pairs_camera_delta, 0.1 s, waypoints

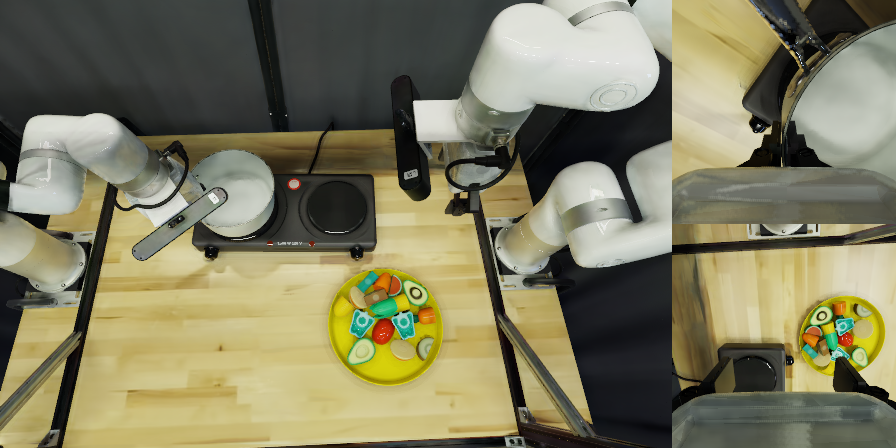R 185 -62 629, 1 39 92, 0 92 -39, 89. L -290 -22 794, 11 32 94, 79 -61 11, 5. Camera 886, 1 -40 -91

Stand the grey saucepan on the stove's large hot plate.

L: position x=-4 y=-4 z=+11 rotation rx=-0.1 ry=-0.5 rz=-0.9 grip=-5
